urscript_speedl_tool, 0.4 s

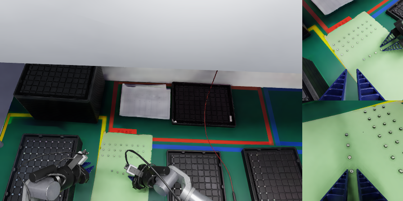R -77 1288 298, -67 70 25, 34 0 94, 19. L -250 1143 307, 47 71 53, 75 0 -66, 20. Camera 1302, 2 87 50, 100 -2 0

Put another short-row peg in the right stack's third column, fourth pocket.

speedl(in_tool([-0.004, 0.001, 0.001, 0.01, 0.00, -0.02]), a=5) # right
rq_move(245) # right
speedl(in_tool([0.000, 0.000, 0.000, 0.00, 0.00, 0.00]), a=5) # left
rq_move(208) # left
